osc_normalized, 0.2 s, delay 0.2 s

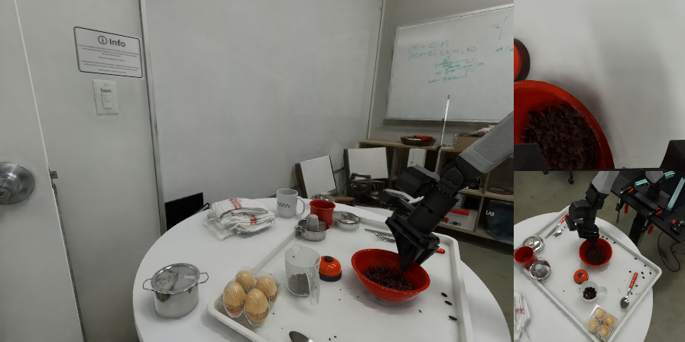R 399 -39 49, 39 15 -91, -35 -89 -29, 35. Camera 347 613 424, 61 -75 -25, -77 -64 1

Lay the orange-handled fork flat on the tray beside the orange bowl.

[0.009, -0.155, 0.085, -0.069, 0.041, 0.110, 0.02]
